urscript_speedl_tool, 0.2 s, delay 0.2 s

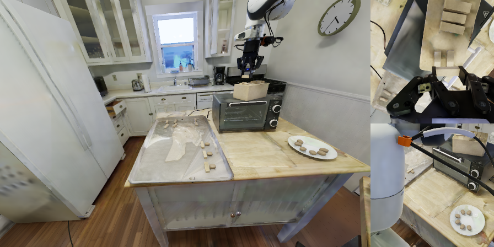R 347 86 709, -1 100 -1, 53 0 -85, 47. Camera 428, -3 47 88, 100 7 0

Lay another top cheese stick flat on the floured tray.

speedl(in_tool([-0.134, 0.057, 0.035, -0.02, 0.00, 0.15]), a=5)
rq_move(233)
